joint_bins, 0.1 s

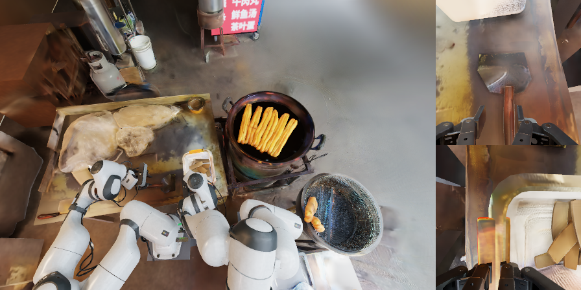R joints -21 -31 96 -161 56 156 -74, 220 55 217, 19 -1 -98, 97 13 19, 12. L joints -29 -76 94 -163 69 113 86, 261 373 231, 9 -36 -93, -100 -1 -9, 44. Camera -80 -31 1335, 46 -1 -89, -3 -100 0

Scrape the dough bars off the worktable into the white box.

125 129 132 128 128 130 128 0 128 128 128 128 128 128 128 125
